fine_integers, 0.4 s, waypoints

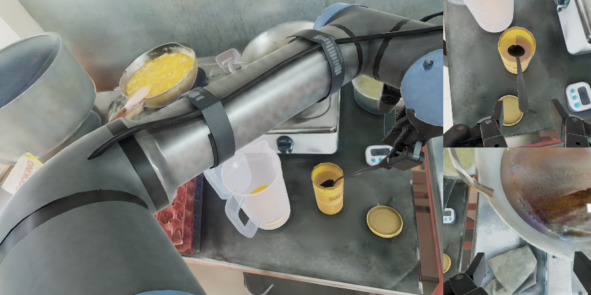R 377 -362 418, 47 0 -88, 2 -100 2, 88. L 388 -55 239, 6 42 -91, 99 -16 0, 50. Camera -2 0 778, 55 39 -74, 23 -92 -31
37672,-36161,41773,30363,391,7642,8760,38793,-5550,23850,-21419,-18299,-4750,5048

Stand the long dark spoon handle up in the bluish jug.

37672,-36161,41774,30363,391,7642,8760,38684,-4433,19933,-20974,-18749,-4660,4996
